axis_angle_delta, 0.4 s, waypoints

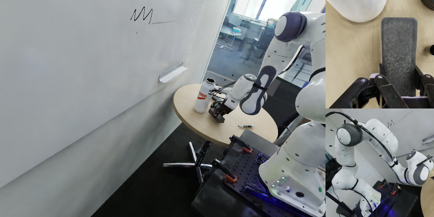R 379 -393 37, 24 -15 -96, -54 -84 0, 42. Camera 165 678 685, 42 -71 -56, -77 -61 19

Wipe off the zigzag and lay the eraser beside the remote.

position: 0.9 2.5 8.4; rotation: 0.16 -0.02 -0.99 39.7; gripper: 0.3
